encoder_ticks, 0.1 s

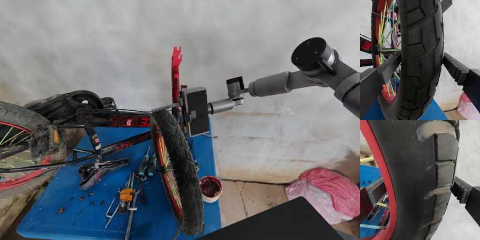R joints 6 79 -59 -49 59 -76 -15, 573 -93 399, -2 100 -2, 34 3 94, 66. L joints -45 -119 134 -69 35 -50 20, 315 -121 205, 73 -60 32, -64 -77 1, 59. Torso joints 655. Base. Head -19 38. Camera 135 -19 748, 74 -26 -62, -32 -95 0
2120,2945,1377,1491,2716,1188,1872,66,1539,697,3572,1262,2446,1474,2273,59,655,0,0,2048,1834,2484

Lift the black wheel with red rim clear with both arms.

2162,2930,1372,1439,2726,1209,1866,40,1566,711,3600,1204,2464,1511,2255,40,655,0,0,2049,1834,2483
